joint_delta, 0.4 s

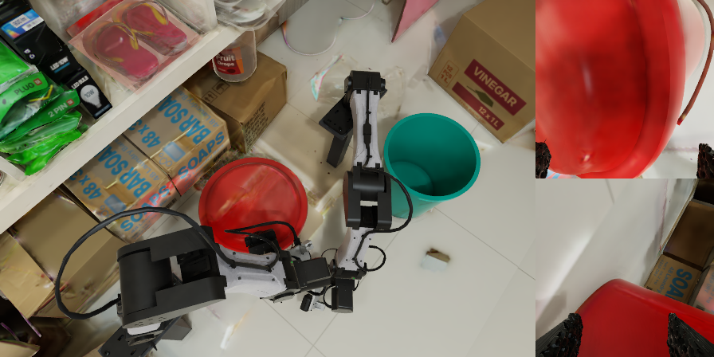R joints 127 185 113 -15 64 -20, -132 62 65, 71 55 -44, 16 48 86, 55. L joints -125 109 49 -32 -36 -6, -72 91 301, 50 -31 -81, -71 40 -58, 86. Camera -217 237 1163, 27 -31 -91, -75 -66 0

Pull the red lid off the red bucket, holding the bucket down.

R491538533501533479499 L489523518496479515499
